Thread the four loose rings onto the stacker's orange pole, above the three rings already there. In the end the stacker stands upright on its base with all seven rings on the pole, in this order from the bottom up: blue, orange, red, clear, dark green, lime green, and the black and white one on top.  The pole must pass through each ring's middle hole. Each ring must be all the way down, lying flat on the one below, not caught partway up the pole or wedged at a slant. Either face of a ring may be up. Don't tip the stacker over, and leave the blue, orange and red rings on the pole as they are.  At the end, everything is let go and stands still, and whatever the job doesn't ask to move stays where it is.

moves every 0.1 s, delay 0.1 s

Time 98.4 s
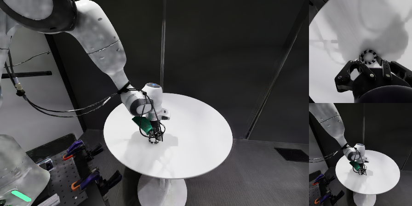C529 R500633374500600500438500578061e434481334

R498501499
R498501499
R498501499
R498501499
R498497499
R498494499
R496472503
R494451507
R486436521
R477428533
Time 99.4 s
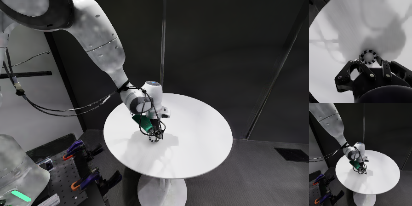C529 R501629376501600501438500578061e432479334

R468429542
R463434547498502501490
R463439547498503501490
R465442546498503501490
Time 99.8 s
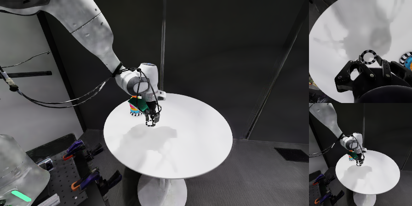C529 R494610390501600502436499577061e422471332

R469442545498503501490
R472442546497503500490
R474441547497504500490
R475442548497504500490
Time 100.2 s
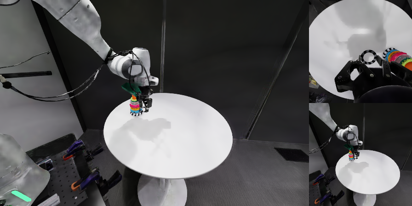C529 R482594407500600503436498577061e413466332

R478450544497503500490
R481459540497503499490
R483467537497503499490
R489477525496503499490
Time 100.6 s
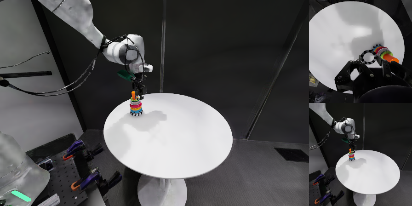C529 R474582421499600504436497577061e409465333

R489484526496503499490
R488489531496503499490
R487493536496503499490
R490495531496503499490
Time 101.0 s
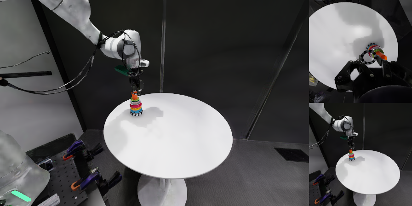C529 R470578428499600504436497577061e408465335

R492499528496503499490
R495501524496503499490
R497502521496503499490
R497501519496503499490
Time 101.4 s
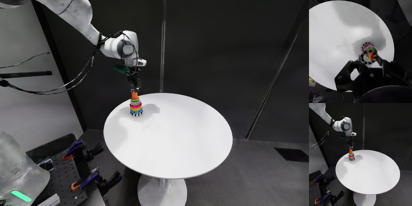C529 R465580437499600503436497577061e409468340

R498500517496503499490
R499498514496503498490
R500497512496503498490
R500497511497503498490
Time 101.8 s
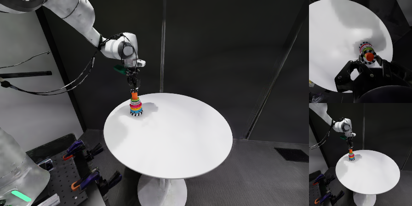C529 R463581441499600503436497577061e410470343

R500497510497503498490
R500497510497503498490
R502497508497503498490
R503496506497503498490
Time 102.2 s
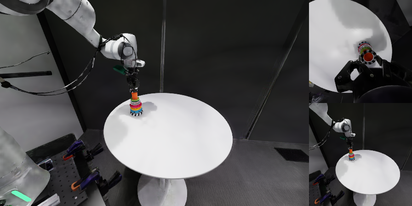C529 R462582443499600503436497577061e410471344

R504495504497503498490
R504495503497503498490
R504494503497503498490
R503495502497502499490
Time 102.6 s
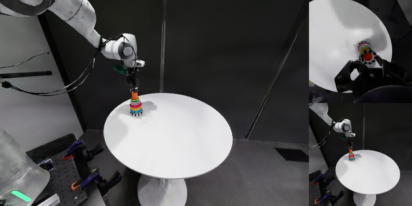C529 R463582444500600502437498578061e410471345

R502497502
hold
hold
hold
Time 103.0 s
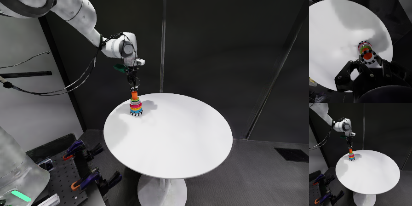C529 R463581445500600500438500579061e411472345

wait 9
R500502500
R501505500
R501508500
R500511500
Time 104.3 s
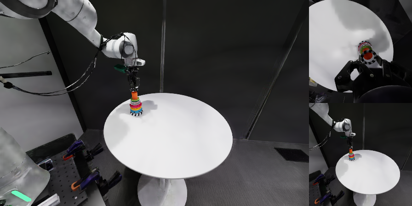C529 R463581445500600500438500579061e411472346

R500515501
R500518501
R501522502
R502524502
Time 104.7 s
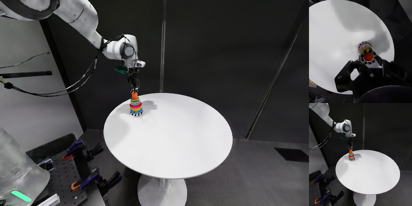C529 R463585444499600499438500579061e412473347

R502526502
R501525502
R500523501
R500517501
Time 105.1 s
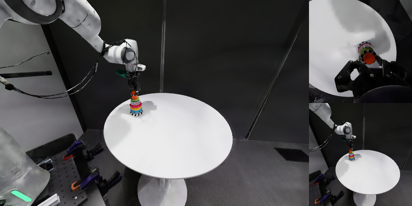C529 R463591445499600499438500578061e413475349

R500514500
R500512500
R500513500
R500514500
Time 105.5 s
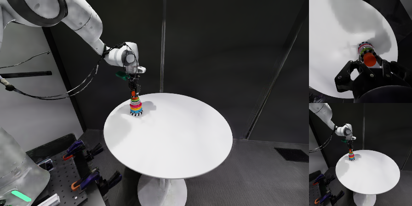C529 R463593445499600499438500578061e414476350

R500515500
R500513500
R500510500
R500507500
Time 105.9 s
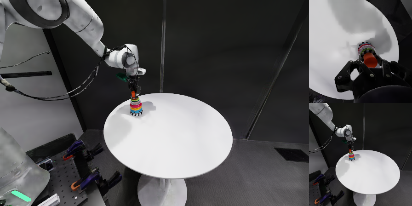C529 R463596445499600499438500578061e414477350

R500505500
R500504499
R500502499
hold
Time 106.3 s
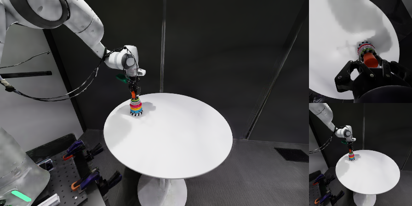C529 R463597445500600500438500578061e414477351

hold
hold
hold
hold
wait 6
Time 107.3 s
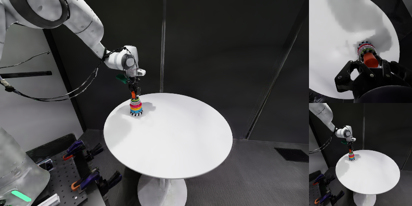C529 R463597445500600500438500578061e414477350

hold
R499501499500500500518
R499501499500500500518
R499500499500500500518
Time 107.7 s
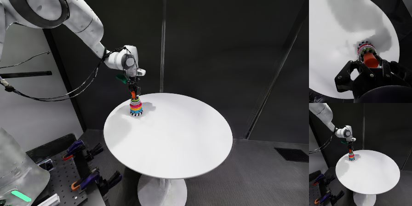C529 R463597445500600500438500578067e414477350

R500500500500500500512
hold
hold
hold
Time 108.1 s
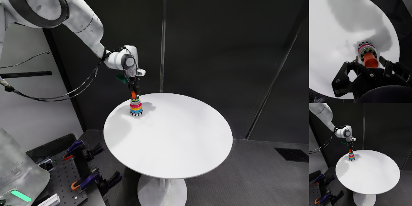C529 R463597445500600500438500578079e414477350

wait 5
R500484500500500500508
R500467500500500500508
R500452500500500500506
R499442499
R498439499
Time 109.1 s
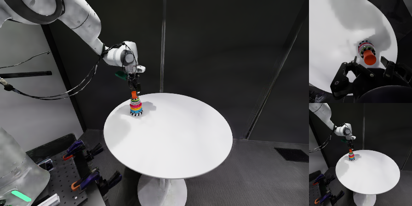C529 R464587445502600501438500578087e412474347

R496440500
R496460501499500503500
R495478502499500503500
R495494503499500504500
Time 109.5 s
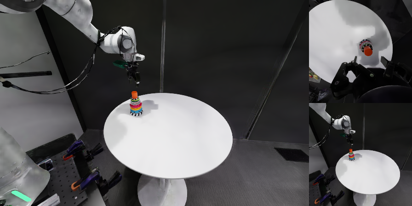C529 R465573444504600501438502579087e409469343

R495501504499500504500
R495502505499500504500
R496502505500500504500
R497501506500500504500
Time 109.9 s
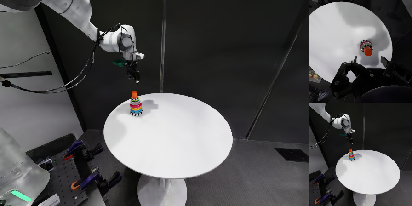C529 R464572443503600500438502579087e408469343

R498501506
R500501505
R500501504
hold
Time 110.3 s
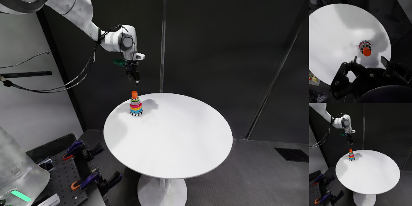C529 R463572445500600500439500579087e409470343

hold
hold
hold
R500499498
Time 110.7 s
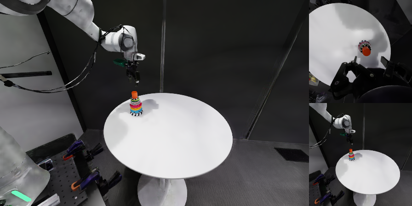C529 R463573445500600500438500579087e410470344

R500499498
hold
hold
hold
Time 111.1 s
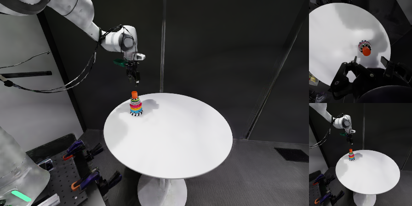C529 R463573445500600500438500579087e410470344

hold
hold
hold
hold
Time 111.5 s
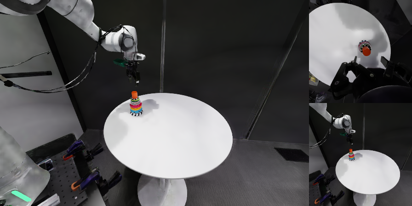C529 R463573445500600500438500579087e410470344

hold
hold
hold
hold
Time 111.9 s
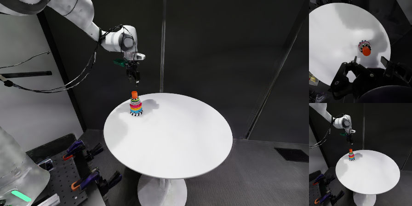C529 R463573445500600500438500579087e410470344

hold
hold
hold
hold
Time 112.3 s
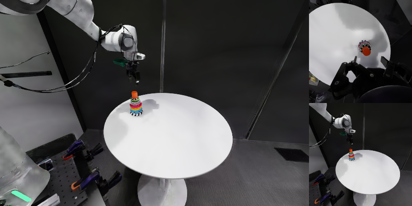C529 R463572445500600500438500579087e410470344

done
